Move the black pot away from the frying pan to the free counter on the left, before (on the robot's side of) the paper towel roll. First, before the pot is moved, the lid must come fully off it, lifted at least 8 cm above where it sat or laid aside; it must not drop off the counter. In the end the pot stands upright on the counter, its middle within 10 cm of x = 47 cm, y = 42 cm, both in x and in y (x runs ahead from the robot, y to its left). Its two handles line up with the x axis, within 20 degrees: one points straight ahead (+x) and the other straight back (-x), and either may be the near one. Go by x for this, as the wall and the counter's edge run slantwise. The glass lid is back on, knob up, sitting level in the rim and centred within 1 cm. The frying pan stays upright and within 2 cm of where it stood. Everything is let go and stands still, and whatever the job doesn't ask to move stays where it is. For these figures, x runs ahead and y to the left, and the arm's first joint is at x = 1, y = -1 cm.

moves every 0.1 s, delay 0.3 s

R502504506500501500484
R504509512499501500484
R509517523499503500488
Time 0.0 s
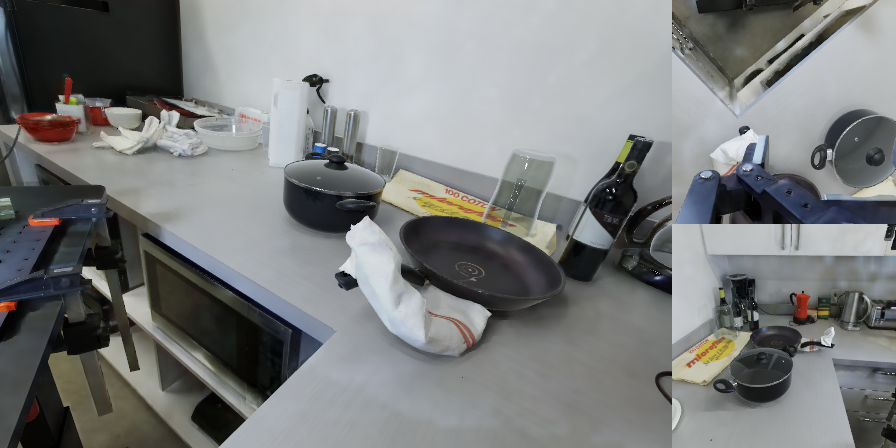C526 R472458348489597521472477593089e360395324

R513524534498504499500
R512524533499505499500
R513526536499505499500
R514526537499507499500
R515527540499507499500
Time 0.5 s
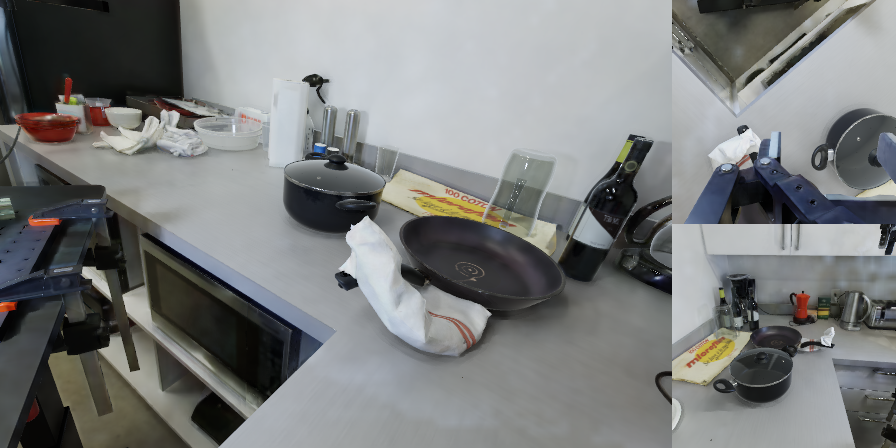C526 R474462353489598519472478594072e363394325

R511520531500506499500
R511522532499506499500
R512523534499507498500
R513526539499508498500
R510520531500507499500
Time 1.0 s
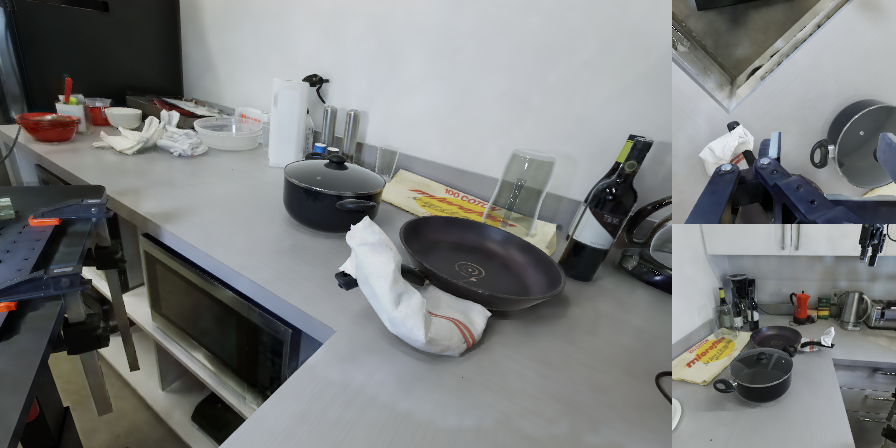C526 R479471364490598516477482596072e368393329

R510522532499507499500
R512523533499508499500
R514526538499509498500
R510520531499507499500
R511522532499507499500
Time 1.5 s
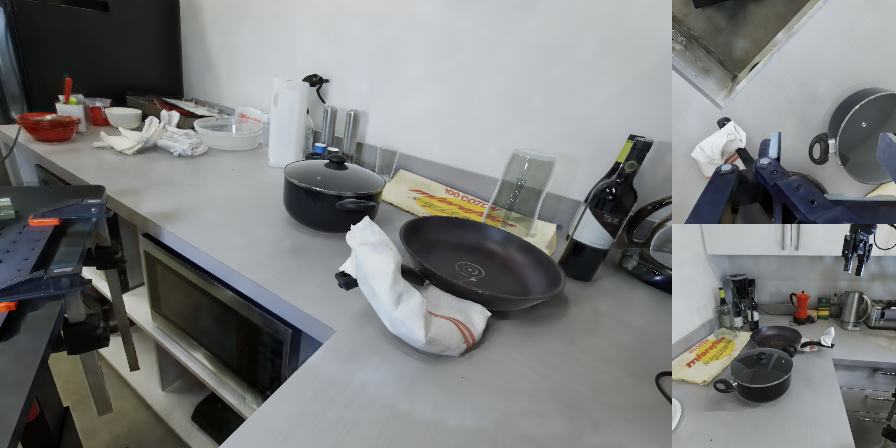C526 R483479376493599514483485597072e374392333

R512523534499508499500
R515525538499509498500
R512518531499507499500
R514519533499507499500
R517520534498508499500
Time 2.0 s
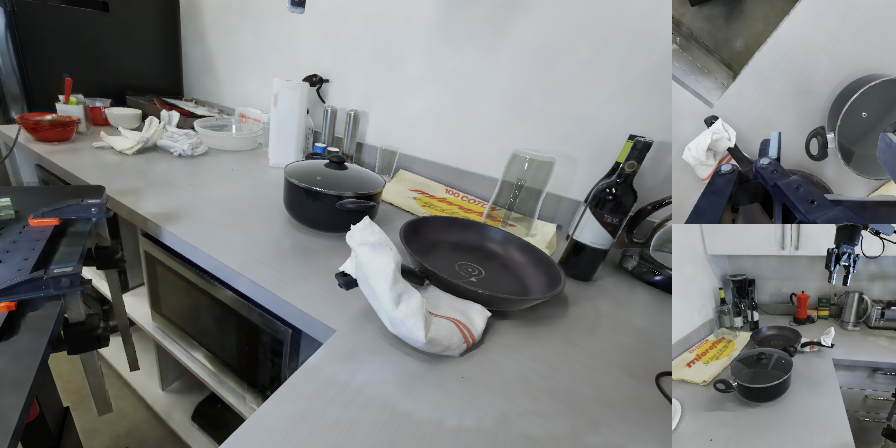C526 R487488387495599511490488599072e381392337

R519523539498509498500
R516518531498507499500
R516520531497507499500
R518521532497507499500
R521523536496508498500
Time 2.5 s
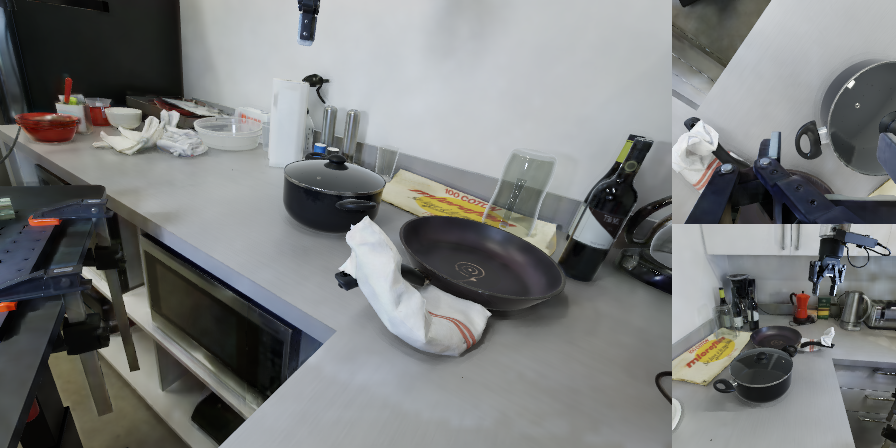C526 R490496399496599510498490600072e389393343

R517518528496506498500
R518520530496506498500
R519521532496506498500
R521524536496507497500
R518519528497505497500
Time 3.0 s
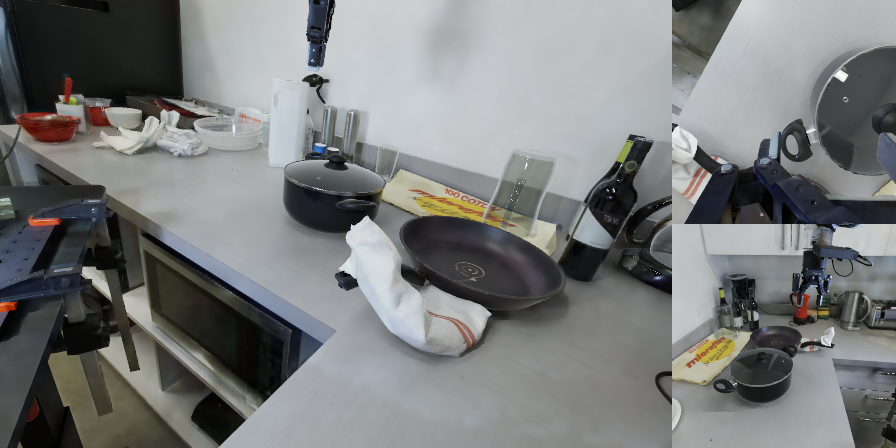C526 R493503408496600507504493600072e397395349

R518521530497505498500
R519522532497506498500
R521524537496506498500
R518518530497505498500
R518521532497504498500
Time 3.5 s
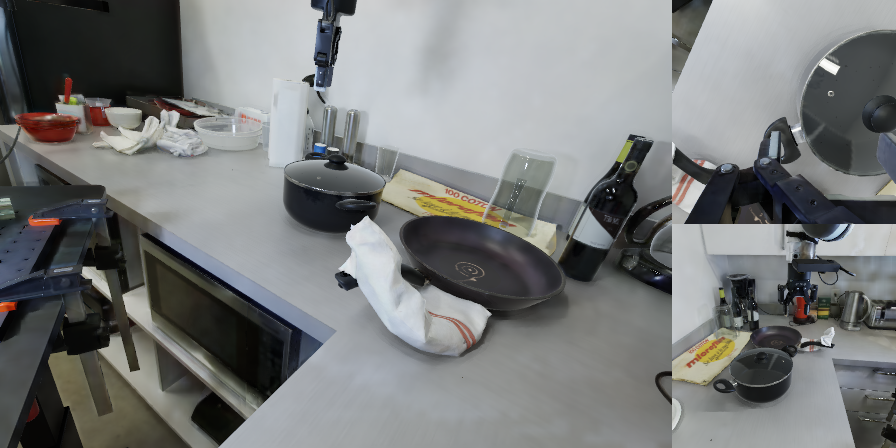C526 R497511419497600504510496599072e406399356

R520522533497505497500
R520521533497505497500
R519521534498504498500
R518520531499503498500
R517517527
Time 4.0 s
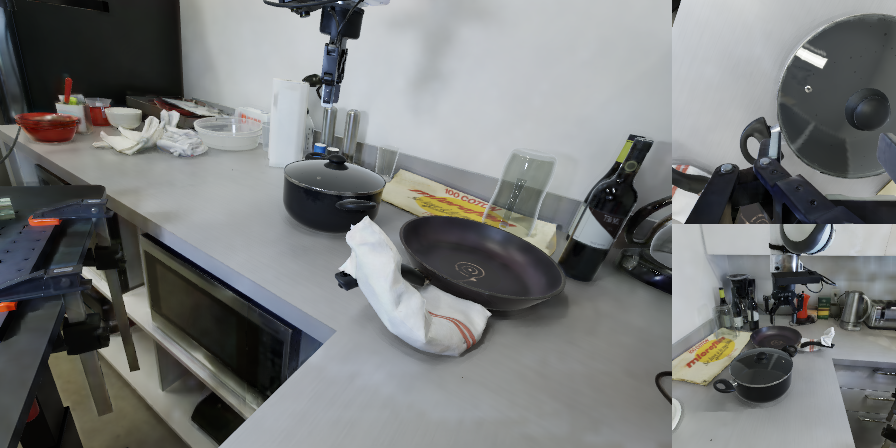C526 R502520430498600501516499599072e414406364

R515512520
R513510517
R512507515
R510506514
R509506513
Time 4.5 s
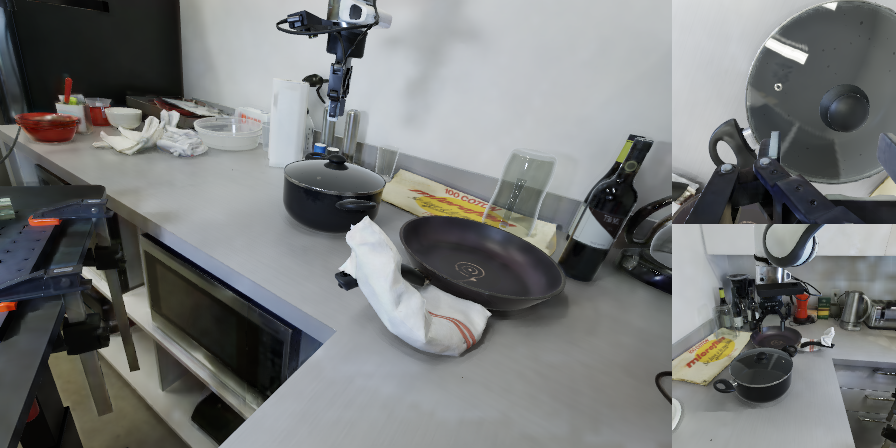C526 R505526438498600501517499599072e420412369

R508505512
R507505511
R507505511
R506504509
R506503507
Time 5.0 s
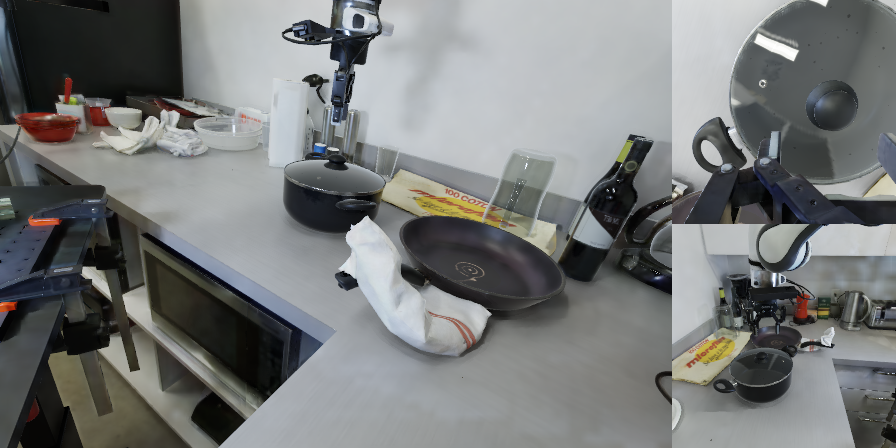C526 R507528442498600501517499599072e422415372

R505501504
R504500503
R503499502
R503499502
R502499502
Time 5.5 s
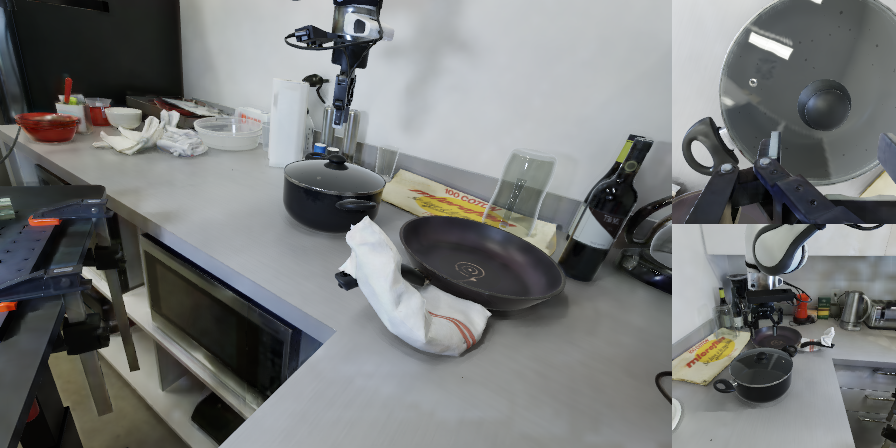C526 R508530444499600502517499599072e423417373

hold
hold
hold
hold
hold
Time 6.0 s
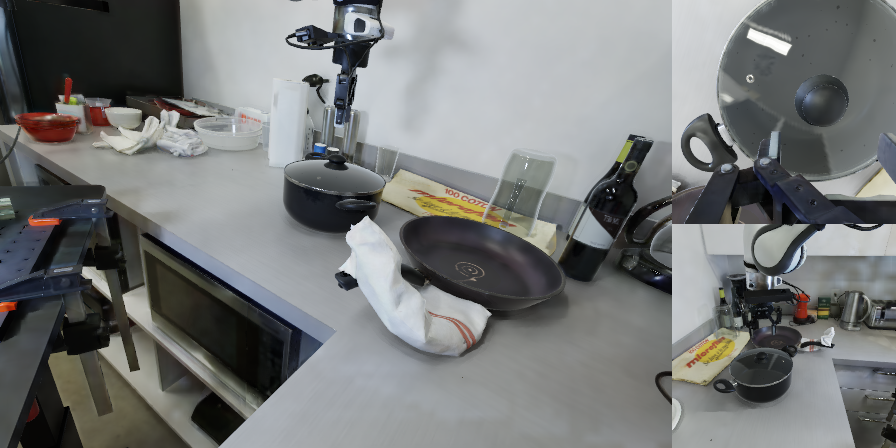C526 R509530445500600501518499598072e423417374

hold
R499506500
R499513501
R499527504
R500536506
R502532507
R504531508
R505527507
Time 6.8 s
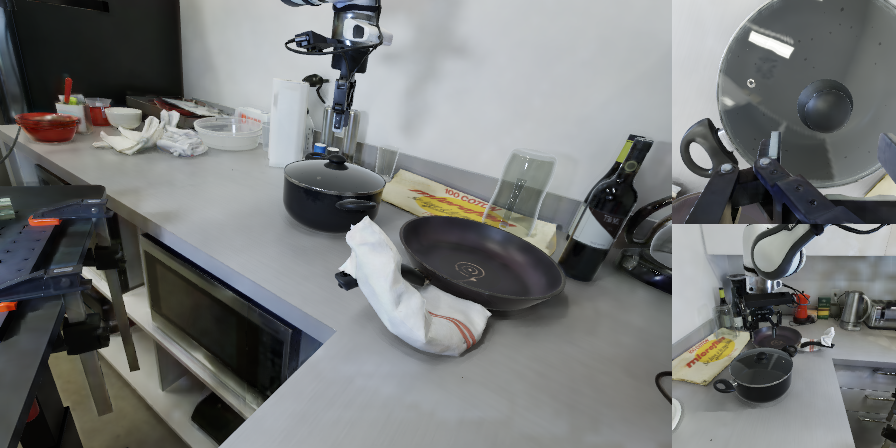C526 R507535445498600499518501598072e425419375

R506523506
R506517505
R506515504
R505512504
R505511503
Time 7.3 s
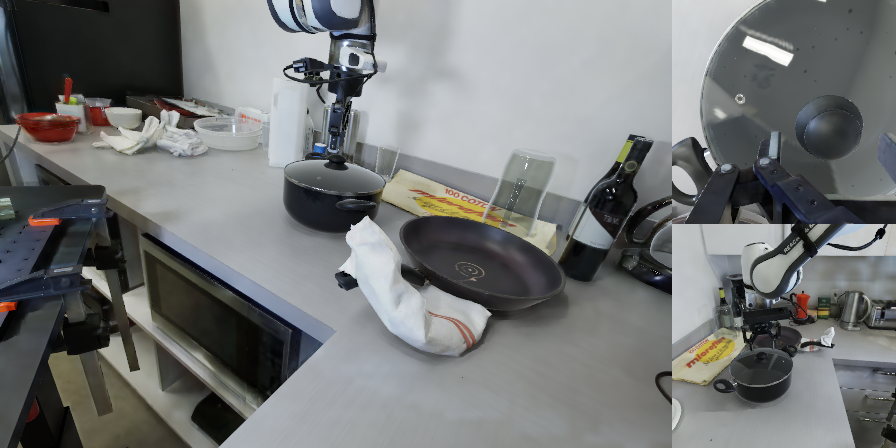C526 R507544446498600499518501598072e427424378

R505511503
R505510503
R505510503
R505510503
R504508502
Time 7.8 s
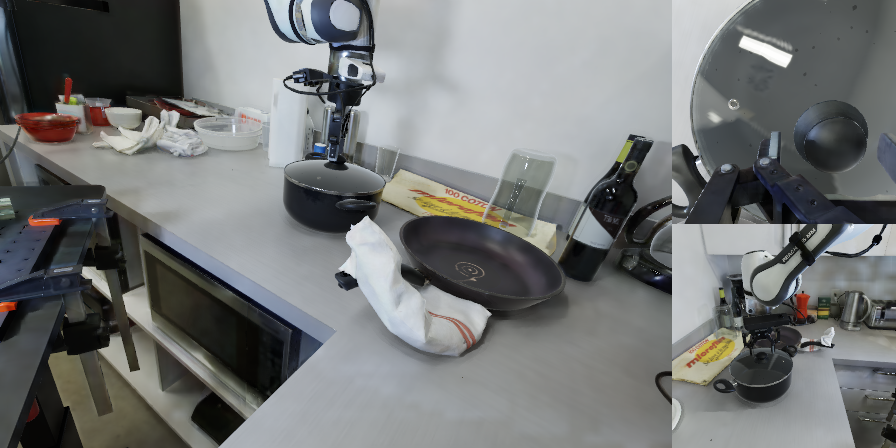C526 R507549447498600499518501598072e429426379

R504505502
R505503502
R505501502
R505501502
R504501501
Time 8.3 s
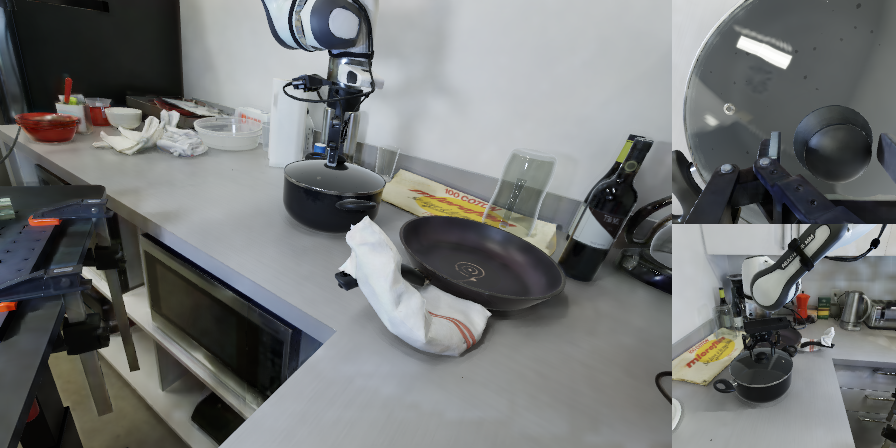C526 R507552447498600499518501598072e430428379

R502501500
hold
hold
R499500498
R499500498
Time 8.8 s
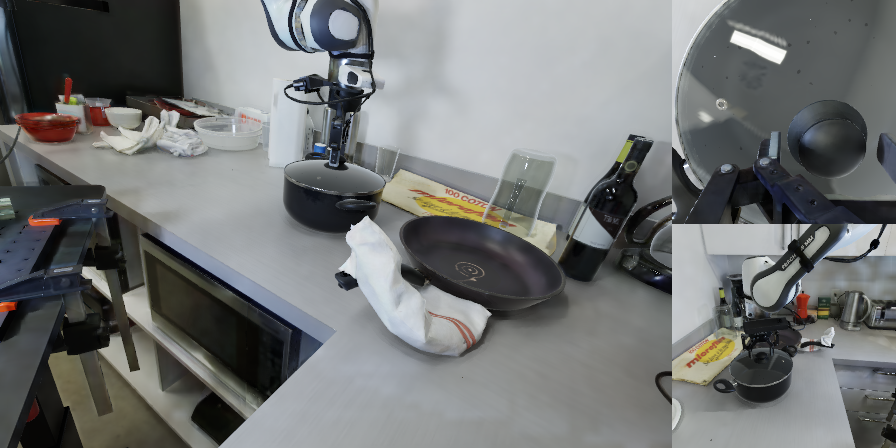C526 R509552448500600501518500598072e430428380

R499500498
R498500499
R498500499
R498500499
R498500499
hold
hold
hold
hold
R499498500
R499498500
R499498500
R499498500
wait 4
R499500499499500500460
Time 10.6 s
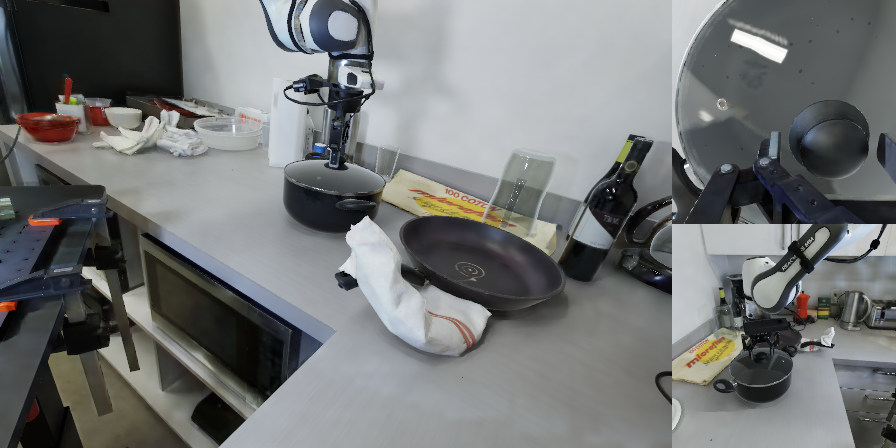C526 R509552447500600500518500598072e429428380

R500500500499500500460
R500499500499500500460
R500499499499500500460
R501499499499500500460
R501499498499500500460
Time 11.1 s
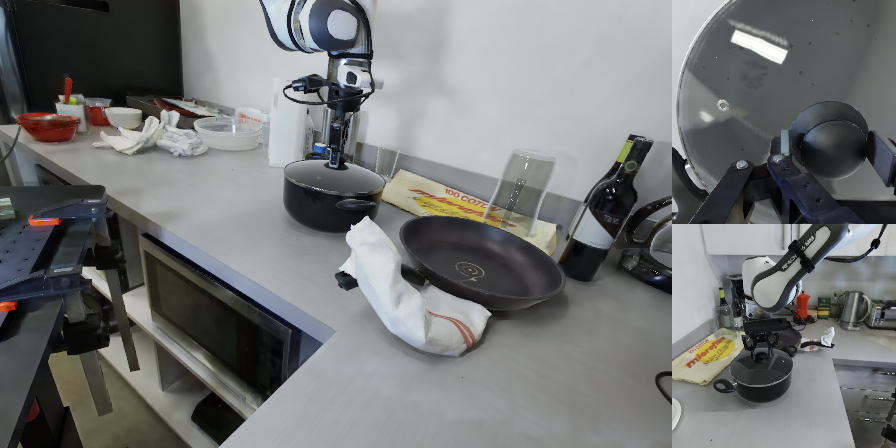C526 R508552448500600500518500598049e429427380

R501491498499500500460
R501483498499500500460
R501465498499501500490
R500448499500503501490
R487434497500506501490
